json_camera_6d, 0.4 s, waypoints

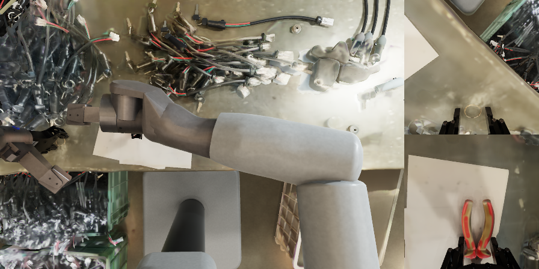R -173 -31 684, -16 3 99, 9 -100 5, 39. L -407 19 691, 1 4 100, -72 70 -2, 38. Camera 699, -1 -4 -100
{"right": {"position": [-0.173, -0.031, 0.684], "rotation": [-0.983, -0.094, -0.157, 0.088, -0.995, 0.047], "gripper": 0.039}, "left": {"position": [-0.407, 0.019, 0.691], "rotation": [0.697, 0.717, -0.033, -0.717, 0.696, -0.020], "gripper": 0.038}}

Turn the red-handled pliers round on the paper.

{"right": {"position": [-0.174, -0.032, 0.684], "rotation": [-0.982, -0.095, -0.161, 0.088, -0.995, 0.048], "gripper": 0.051}, "left": {"position": [-0.407, 0.019, 0.693], "rotation": [0.697, 0.716, -0.032, -0.717, 0.696, -0.024], "gripper": 0.037}}
